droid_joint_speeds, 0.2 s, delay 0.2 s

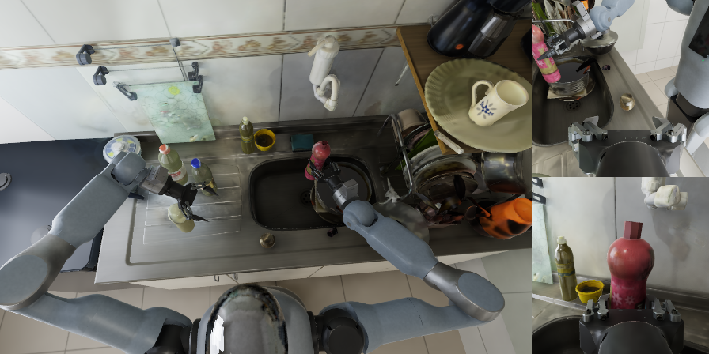R joints -130 -7 83 119 88 3 17, 587 -265 320, 91 31 -27, 32 -95 0, 56. L joints 100 37 -65 -94 -77 -6 78, 385 129 372, -25 -72 -64, -94 33 0, 95. Camera 70 -37 1266, 43 -2 -90, -7 -100 -1

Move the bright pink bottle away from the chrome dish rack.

[0.00, 0.00, -0.02, 0.16, -0.14, -0.03, -0.46, 0.60, 0.00, 0.00, 0.00, 0.00, 0.00, 0.00, 0.00, 0.07]
